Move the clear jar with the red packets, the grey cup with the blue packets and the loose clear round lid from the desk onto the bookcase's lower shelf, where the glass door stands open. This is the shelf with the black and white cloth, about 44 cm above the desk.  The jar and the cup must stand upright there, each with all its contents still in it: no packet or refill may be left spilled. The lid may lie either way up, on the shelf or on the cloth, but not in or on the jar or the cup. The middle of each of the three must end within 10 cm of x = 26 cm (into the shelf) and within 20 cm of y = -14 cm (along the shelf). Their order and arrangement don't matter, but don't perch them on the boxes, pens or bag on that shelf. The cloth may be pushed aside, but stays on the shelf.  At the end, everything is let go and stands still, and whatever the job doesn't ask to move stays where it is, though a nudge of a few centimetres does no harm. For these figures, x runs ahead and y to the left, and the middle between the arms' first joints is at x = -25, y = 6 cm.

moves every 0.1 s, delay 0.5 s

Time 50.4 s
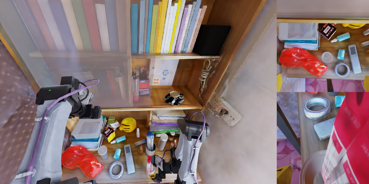C535 R523694309416552514518502598075 L436601338497588547600502504093

R501502504502501499472
R501502503501501499472
R501502503501501499484
R501501502501500499494
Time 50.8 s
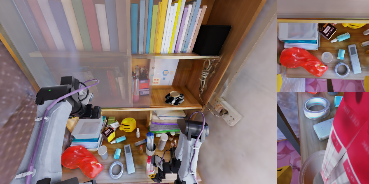C535 R523694309416552515518501598075 L436601338497588547600502504093

R501501502501500499494
R501501502501500499494
R500496496497500500504
R499490491493500501500
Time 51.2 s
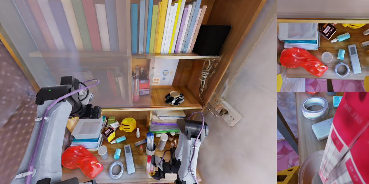C535 R523694310416552516519500598053 L436601338497588547600502504093

R499480488491500501500
R499472486490500501500
R499469485490499501500
R499470483489499502500
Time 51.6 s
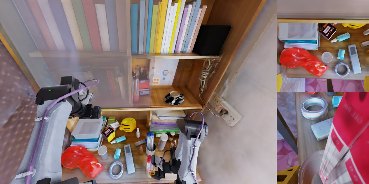C535 R523694310416551517519500598053 L436601338497588547600502504093

R499470482488499502500
R500469484489499502500
R502466492493499501500
R503464499495500501500
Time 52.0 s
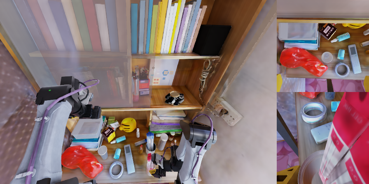C535 R523688311416551517519499598053 L436601338497588547600502504093

R506466506500501500500
R507468510503501499500
R506478507
R504486503
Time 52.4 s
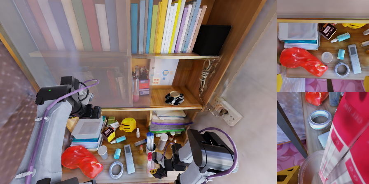C535 R523679308415552513518504598053 L436601338497588547600502504093

R502493499
R502494500
R503494502
R503494502
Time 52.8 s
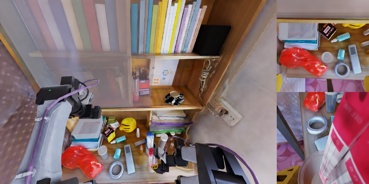C535 R524670311416552516518500598053 L436601338497588547600502504093

R502496502
hold
hold
hold
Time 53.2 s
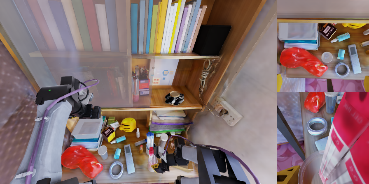C535 R524668311416552515518501598053 L436601338497588547600502504093

hold
hold
hold
R499487498495502501500
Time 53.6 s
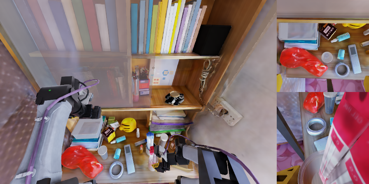C535 R525667311416552515518500598053 L436601338497588547600502504093

R498474495490504502500
R501457506490508502500
R502447515489512503500
R504443522489514502500
R506442525489515502500
R507443526490516502500
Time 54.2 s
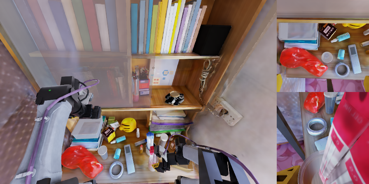C535 R525665311416552516519500598053 L436601338497588547600502504093

R509443526491517502500
R510443527492517501500
R511441529493518501500
R512441531494519501500
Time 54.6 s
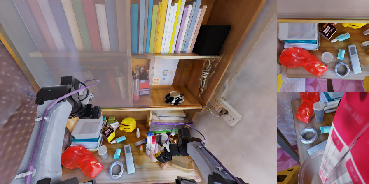C535 R527647319418552524528500596053 L436601338497588547600502504093

R513444533494520501500
R514446535494521501500
R514447536494521501500
R515447537495520501500
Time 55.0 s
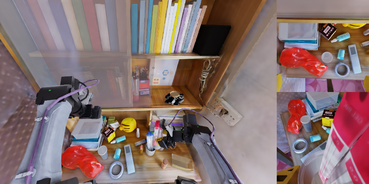C535 R530627329423552536543501591053 L436601338497588547600502504093

R514448537496519501500
R515450540497519501500
R516451543499519500500
R514459547499520500500
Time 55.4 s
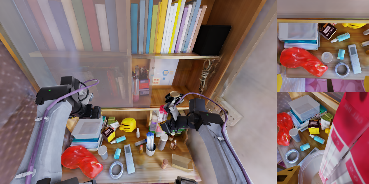C535 R534606338431553549559502581053 L436601338497588547600502504093

R513466551499521500500
R507479553501520500500
R504486555503519500500
R502490551505516500500
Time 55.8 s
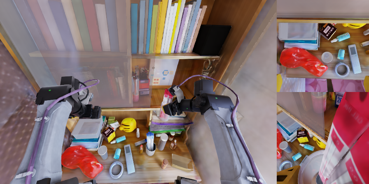C535 R539584350442553561574502568053 L436601338497588547600502504093

R500490556509516500500
R497490560511516499500
R496489551512513499500
R497492553512514500500
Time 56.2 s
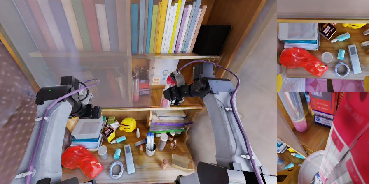C535 R540576361451555568582503557053 L436601338497588547600502504093

R498494554512516500500
R499498556511518500500
R501505557509519500500
R510503554508521500500
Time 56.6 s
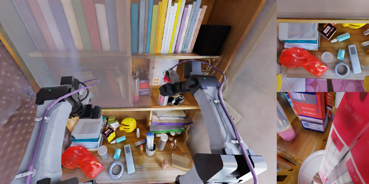C535 R539579371460558570588504547053 L436601338497588547600502504093

R516499550509522500500
R520490545510521500500
R522491540509520500500
R522491537508518500500
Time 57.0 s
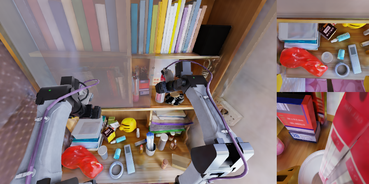C535 R537582381468559575593503538053 L436601338497588547600502504093

R521491534508516500500
R515491529508512500500
R514492527508510500500
R513493527508509500500
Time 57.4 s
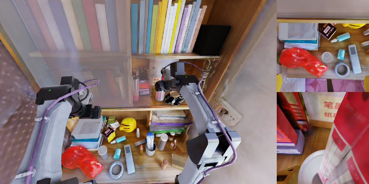C535 R540585390481559579598501522053 L436601338497588547600502504093

R512493527508509500500
R511495527508508500500
R509496527508507500500
R509497527508506500500
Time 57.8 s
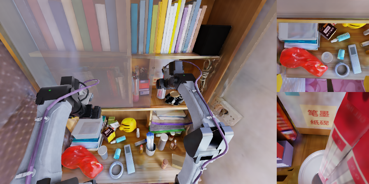C535 R544585395489559580599501512053 L436601338497588547600502504093

R508500526508506500500
R508503524507506500500
R507504523506506500500
R507504523506506500500
